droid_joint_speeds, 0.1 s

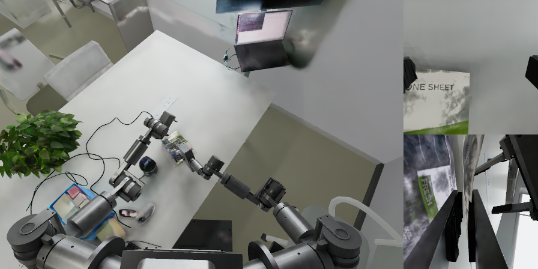R joints 140 -90 -141 -60 4 43 -58, 571 102 77, 71 55 -44, 35 27 90, 6. L joints 32 98 -73 -40 -4 76 -89, 710 159 49, 36 -25 -90, 74 -51 44, 96. Camera 38 -46 1321, 44 1 -90, 3 -100 1

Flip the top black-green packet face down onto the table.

[0.00, 0.00, 0.00, 0.00, 0.00, 0.00, 0.00, 0.99, -0.19, -0.06, -0.03, 0.06, -0.08, 0.11, 0.08, 0.00]
